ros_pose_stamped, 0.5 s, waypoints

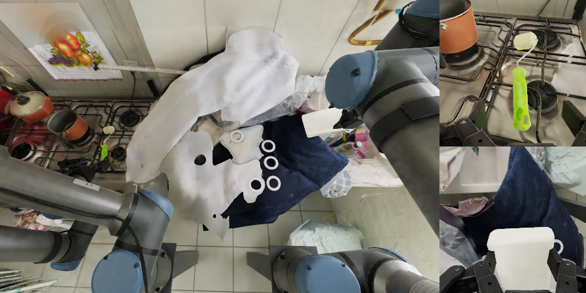R 412 -323 442, 6 1 -100, -100 2 -6, 61. L 411 573 109, 80 16 -58, 20 -98 0, 88. Camera 68 -1 901, 47 2 -88, 2 -100 -1
right_pose: {position: {x: 0.4119, y: -0.3231, z: 0.4421}, orientation: {x: -0.699, y: 0.715, z: -0.016, w: 0.024}}
right_gripper: {position: 0.0613}
left_pose: {position: {x: 0.4106, y: 0.5733, z: 0.1088}, orientation: {x: -0.883, y: -0.089, z: -0.458, w: 0.046}}
left_gripper: {position: 0.0876}

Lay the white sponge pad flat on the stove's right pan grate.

right_pose: {position: {x: 0.3891, y: -0.2811, z: 0.4527}, orientation: {x: -0.740, y: 0.671, z: -0.034, w: 0.015}}
right_gripper: {position: 0.0214}
left_pose: {position: {x: 0.4108, y: 0.5733, z: 0.1088}, orientation: {x: -0.884, y: -0.090, z: -0.455, w: 0.047}}
